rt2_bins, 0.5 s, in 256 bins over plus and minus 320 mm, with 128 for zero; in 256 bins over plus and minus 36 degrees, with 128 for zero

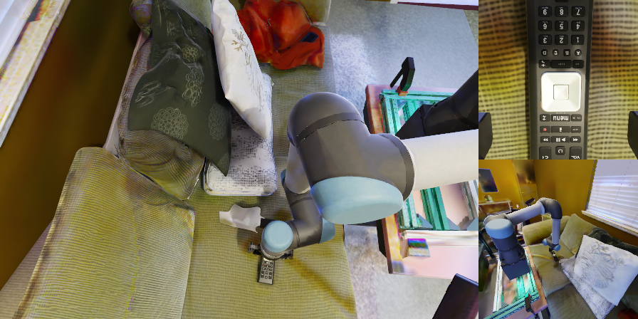R 424 276 77, -1 0 -100, -100 7 1, 85. Camera 507 462 1154, 4 -45 -89, -100 -8 0

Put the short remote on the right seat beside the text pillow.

0 128 128 128 128 128 128 0
